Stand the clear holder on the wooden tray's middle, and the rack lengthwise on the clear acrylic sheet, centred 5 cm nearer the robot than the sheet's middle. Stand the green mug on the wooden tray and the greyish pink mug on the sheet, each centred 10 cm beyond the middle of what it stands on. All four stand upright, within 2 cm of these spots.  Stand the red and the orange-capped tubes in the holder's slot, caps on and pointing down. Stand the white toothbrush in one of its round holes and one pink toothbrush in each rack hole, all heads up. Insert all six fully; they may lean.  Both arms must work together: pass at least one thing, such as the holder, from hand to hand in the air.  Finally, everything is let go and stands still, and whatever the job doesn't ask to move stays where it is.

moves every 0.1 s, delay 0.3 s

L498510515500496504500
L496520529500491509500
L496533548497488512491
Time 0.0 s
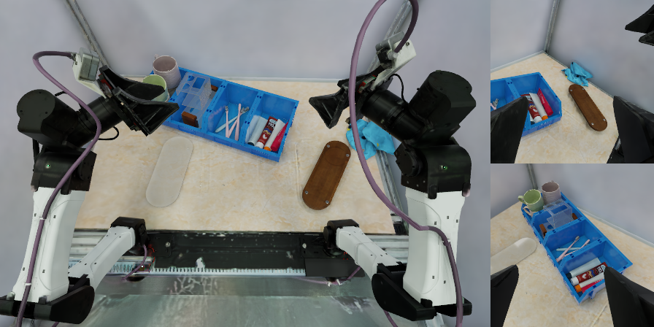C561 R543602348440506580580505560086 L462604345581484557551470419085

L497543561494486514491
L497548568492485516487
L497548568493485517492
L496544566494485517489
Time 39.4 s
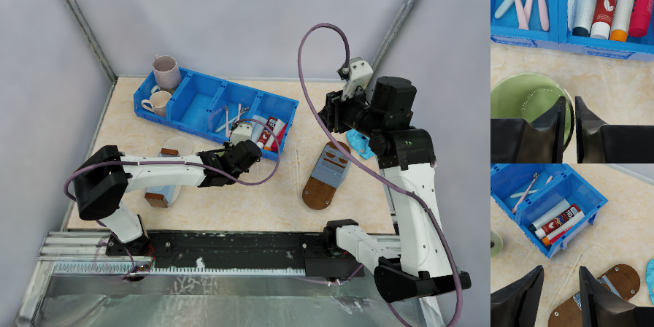C561 R553634360462542583591499542036 L499691361519554582597501477009

L501498499
L501498499
L501498499
L500498499
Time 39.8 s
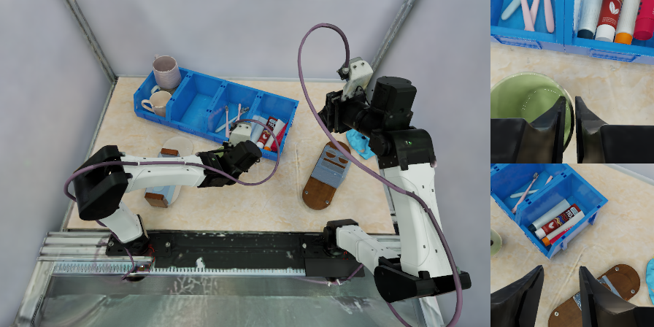C561 R553634360462542583591499542036 L499691361517553583598502479009

L500498499
hold
hold
hold
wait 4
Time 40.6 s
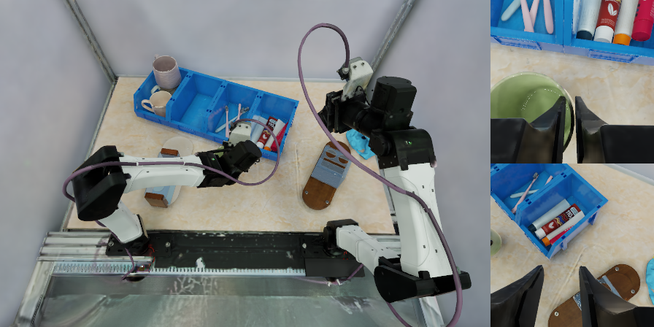C561 R553634360462542583591499542036 L499690361518552583598501479009

L501511502501500499492
L502521506501500497492
L502527505
L503528506501500498492
L504527505500500500492
L503527504499500502492
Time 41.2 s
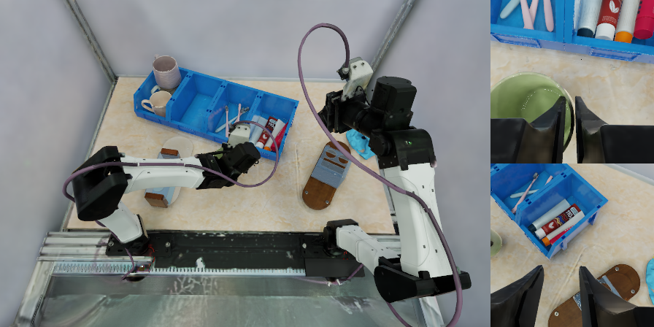C561 R553634360462542583591499542036 L498693361518552583598501479009

L502521504
L501515504
L501511504
L501510504
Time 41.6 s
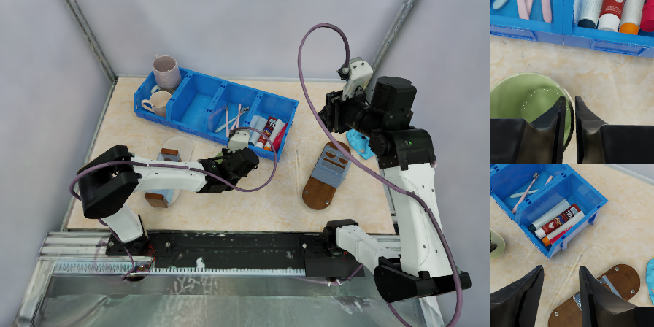C561 R553634360462542583591499542036 L498699361518552583598500479009

L500510504500500501520
L500510504499500501520
L500510503499501501518
L497513501498500503500
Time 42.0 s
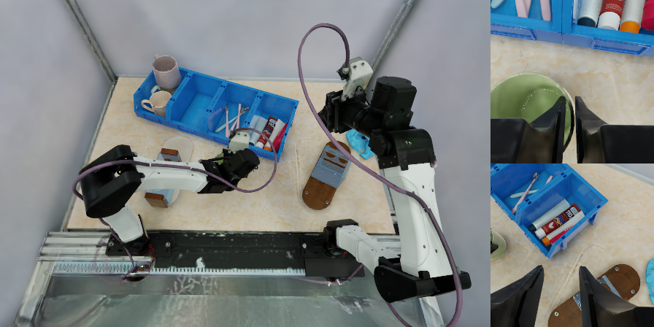C561 R553634360462542583591499542036 L498700361518552584598500479010

L495513499498500504500
L496510497498501503500
L497506497
L498502498
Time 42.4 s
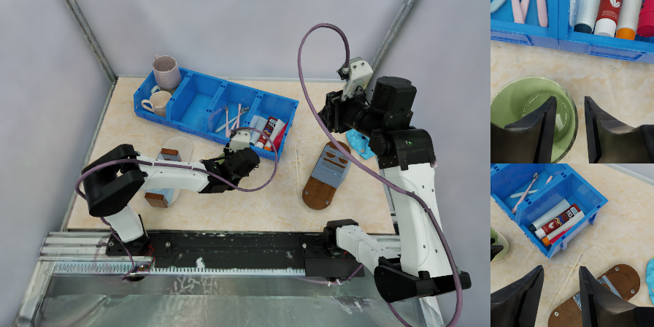C561 R553634360462542583591499542036 L500700362519550584598499479028

hold
R492506508502502501500 L492489490497500504500
R484512516505504502500 L484479480495499508500
R464526516504500502500 L487459474496501507500
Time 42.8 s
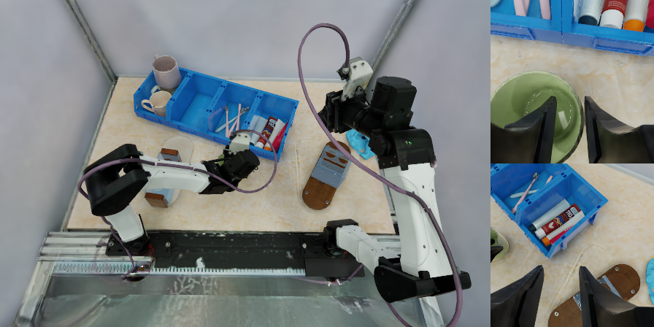C561 R553634360462542583591499542036 L498702362518552584598501479028

R451532515504497503500 L494440473498502504500
R443533513504495503500 L505427484501507497500
R441533514504494504500 L509425495503510493500
R441533516504495504500 L491444520502509494500
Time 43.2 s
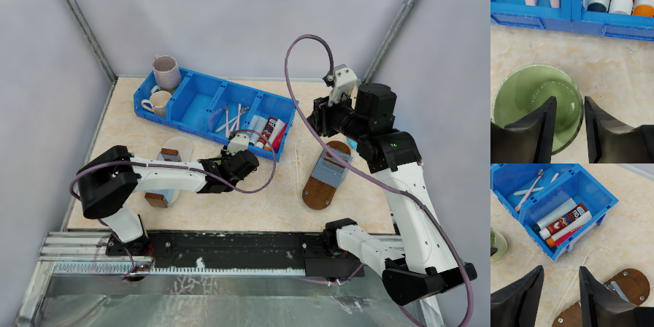C561 R545642362460543581589498545036 L495698358515556581597507477028

R440533516504495504500 L476461540501508496500
R439535514503495504500 L462473559500506498500
R438536513502494504500 L461476565501507497500
R441537511501494503500 L467476563501510496500
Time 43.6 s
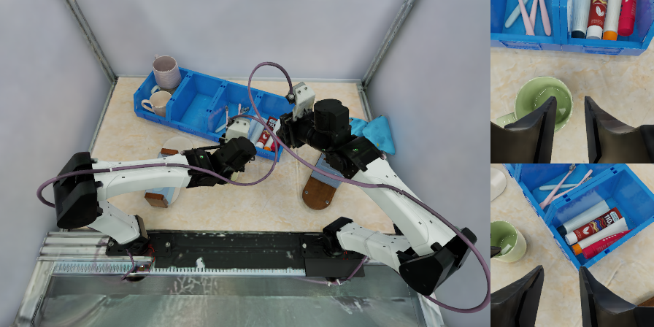C561 R526657362450544575583498556036 L496679359524553582596501471028

R443542509500494501500 L472472562502511494500
R454540505498495500500 L475467565503512493500
R464536503498496499500 L477468568504511493500
R480517504 L476473567503511494500
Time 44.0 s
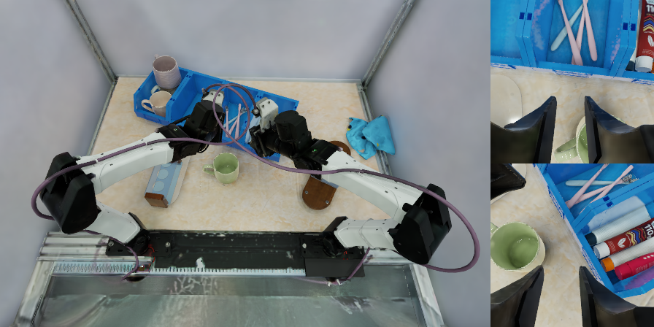C561 R508673364444548567576499565036 L477677380520556581597501475028

R489503505 L475475566502511495500
R495496504502502503500 L474474566502511495505
R496495503501502503500 L472474564501511495505
R497497502 L471477560499510495500
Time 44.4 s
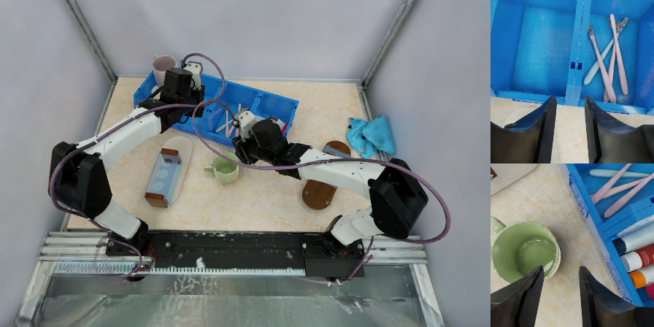C561 R498686364442553562572499569036 L463672402522555581597498475028

R498498501 L470480558498510496500
L470483557498509496500
L469486557498508496500
L474492550499507496500
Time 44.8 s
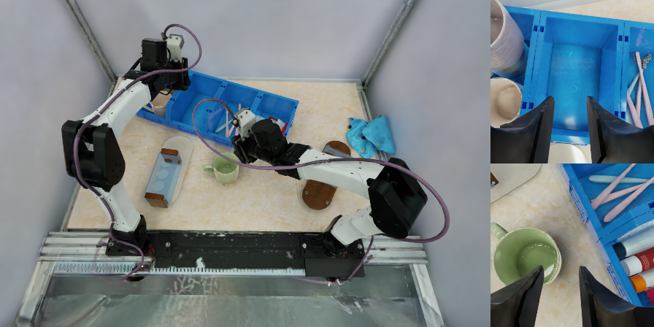C561 R497685365441551563573499568036 L450666425526553581596494473032

L480496543500506496500
L494499521499506497500
L505497506499506497500
L511493496499506498500
